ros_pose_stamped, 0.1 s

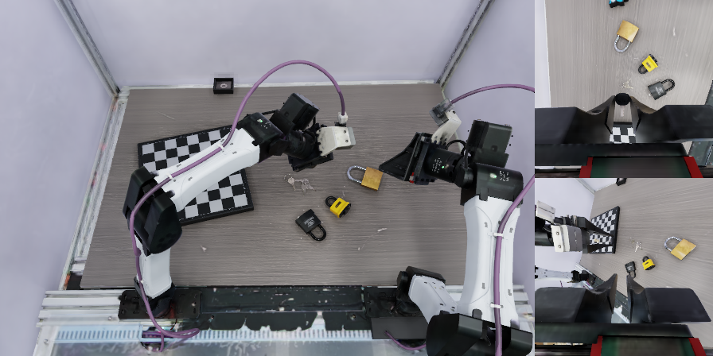R 235 -234 283, 63 61 -48, 28 -75 -60, 19. L 308 -81 203, 25 -62 -74, -97 -13 -22, 26. Camera -172 12 953, 49 2 -87, 0 -100 -3
right_pose: {position: {x: 0.2346, y: -0.2341, z: 0.2832}, orientation: {x: -0.859, y: -0.010, z: -0.373, w: 0.351}}
right_gripper: {position: 0.0195}
left_pose: {position: {x: 0.3082, y: -0.0811, z: 0.2031}, orientation: {x: 0.675, y: -0.645, z: 0.327, w: 0.147}}
left_gripper: {position: 0.0261}

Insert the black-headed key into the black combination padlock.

right_pose: {position: {x: 0.2240, y: -0.2306, z: 0.2904}, orientation: {x: -0.852, y: -0.022, z: -0.369, w: 0.369}}
right_gripper: {position: 0.0191}
left_pose: {position: {x: 0.2913, y: -0.1391, z: 0.2566}, orientation: {x: 0.512, y: -0.729, z: 0.428, w: 0.150}}
left_gripper: {position: 0.0000}
